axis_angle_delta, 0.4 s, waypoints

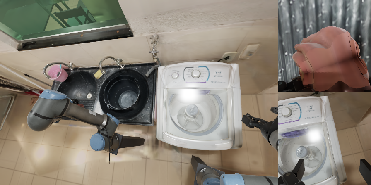R 369 -434 437, 50 2 -87, 0 -100 -2, 87. L 166 865 -26, -18 -4 -98, -96 -22 18, 72. Camera 192 -156 1120, 23 35 -91, 30 -91 -28

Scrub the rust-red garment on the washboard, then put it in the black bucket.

right position: 0.0 0.0 0.0; rotation: 0.51 -0.72 0.46 0.1; gripper: 8.8
left position: -1.1 -0.4 0.1; rotation: -0.73 0.62 0.28 0.5; gripper: 3.3
